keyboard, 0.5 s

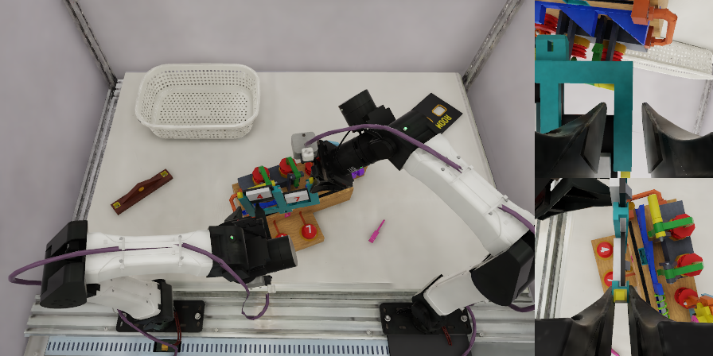R 87 711 396, -74 67 -6, -12 -5 99, 14. L -45 783 370, 7 69 72, -97 21 -12, 37. Camera 958, -1 86 50, 100 1 0

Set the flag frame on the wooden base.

R> x14 L> d4 f15 s17 q1 l1
